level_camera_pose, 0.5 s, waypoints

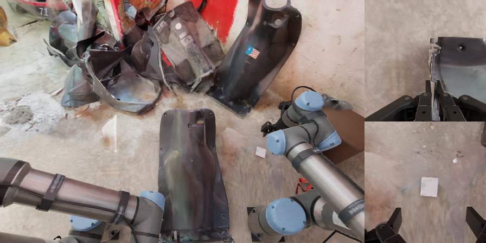R 449 805 469, 3 99 11, 95 1 -30, 87. L 0 860 47, -4 95 31, -11 -31 94, 8. Camera 980, 2 82 57, 100 -3 0
R612701367503599511595501470087 L500715262496595531489469594008

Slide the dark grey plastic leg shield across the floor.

R612710366502600506594500466087 L501715256496595531488469594000
